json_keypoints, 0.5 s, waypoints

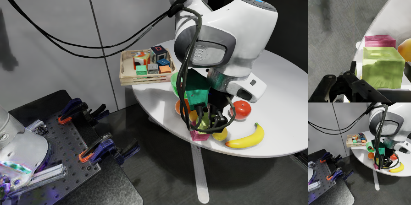R 492 -274 85, -1 1 -100, 66 75 0, 77. Camera 155 -388 493, 47 53 -71, 75 -66 0
{"arm": {"points": [493.4, -274.6, 205.3, 460.1, -310.4, 85.4, 523.9, -237.2, 85.2]}}

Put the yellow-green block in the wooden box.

{"arm": {"points": [492.2, -275.0, 204.9, 480.9, -287.8, 84.9, 503.0, -262.5, 84.9]}}
